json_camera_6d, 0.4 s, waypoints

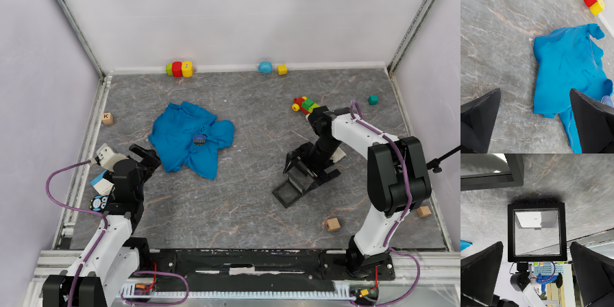R 205 82 964, -23 65 73, 57 70 -44, 85. L -271 24 973, -24 -58 78, 71 -65 -26, 85. Camera 945, -4 -50 -87
{"right": {"position": [0.205, 0.082, 0.964], "rotation": [0.788, -0.314, 0.530, 0.571, 0.695, -0.436], "gripper": 0.085}, "left": {"position": [-0.271, 0.024, 0.973], "rotation": [-0.658, -0.495, -0.568, 0.714, -0.651, -0.260], "gripper": 0.085}}

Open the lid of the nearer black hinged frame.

{"right": {"position": [0.205, 0.083, 0.964], "rotation": [0.789, -0.317, 0.526, 0.571, 0.695, -0.438], "gripper": 0.064}, "left": {"position": [-0.271, 0.023, 0.973], "rotation": [-0.658, -0.495, -0.568, 0.714, -0.651, -0.260], "gripper": 0.085}}
